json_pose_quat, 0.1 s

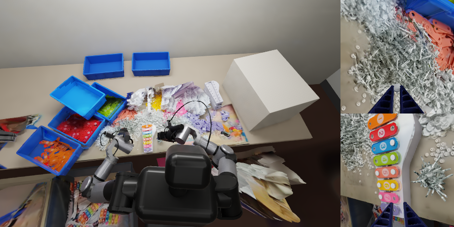R 373 119 109, 20 60 -77, 6 -79 -60, 15. L 397 387 113, 55 31 -78, 84 -27 48, 10. Camera -49 38 1284, 48 0 -88, 4 -100 2
{"right": {"position": [0.373, 0.119, 0.109], "rotation": [0.320, -0.942, 0.005, -0.105], "gripper": 0.015}, "left": {"position": [0.397, 0.387, 0.113], "rotation": [0.059, 0.726, 0.602, 0.327], "gripper": 0.010}}

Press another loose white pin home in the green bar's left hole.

{"right": {"position": [0.371, 0.104, 0.110], "rotation": [0.308, -0.945, 0.079, -0.076], "gripper": 0.016}, "left": {"position": [0.401, 0.368, 0.113], "rotation": [0.053, 0.747, 0.563, 0.350], "gripper": 0.000}}
